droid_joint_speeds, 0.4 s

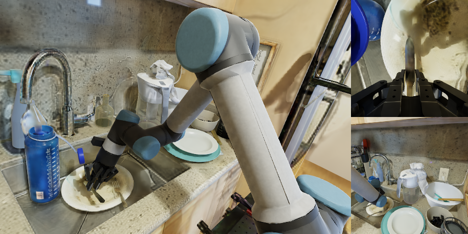R joints -181 -47 109 -157 -67 11, 592 224 76, 8 40 -91, -18 -90 -41, 16. Camera 36 528 666, 57 -72 -41, -72 -67 18

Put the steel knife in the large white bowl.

[0.00, 0.00, 0.00, 0.00, 0.00, 0.00, 1.00]
